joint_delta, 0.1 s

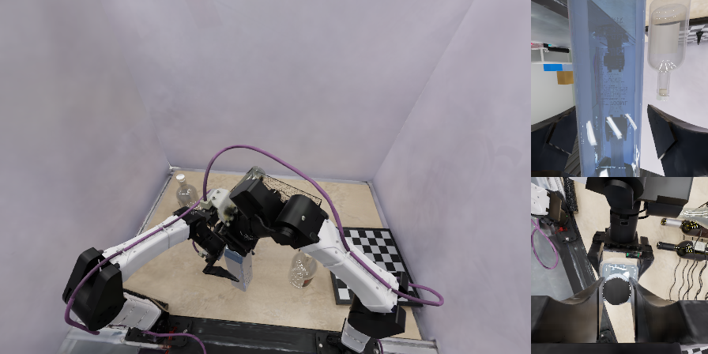R joints 64 101 129 -74 -4 -6, 164 61 357, 21 66 -72, 95 -31 0, 33. L joints -27 84 61 -62 53 -98, 161 47 205, -32 -73 -60, 92 -39 -1, 87. Camera -94 -27 873, 70 3 -72, 8 -100 3

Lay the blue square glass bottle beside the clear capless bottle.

R500500500500500500467 L488494493523500482501
